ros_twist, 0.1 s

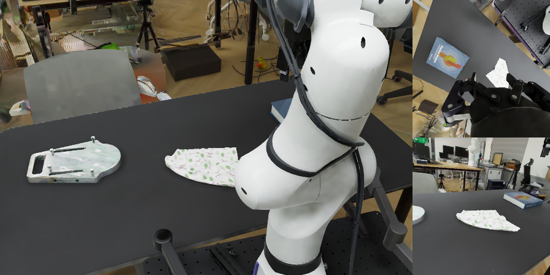R 441 -172 316, -1 0 -100, -64 77 1, 88. Camera -506 307 896, 77 -19 -61, -24 -97 0

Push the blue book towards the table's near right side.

twist: {linear: {x: 0.033, y: -0.079, z: -0.030}, angular: {x: 0.00, y: 0.00, z: 0.21}}
gripper: {position: 0.088}
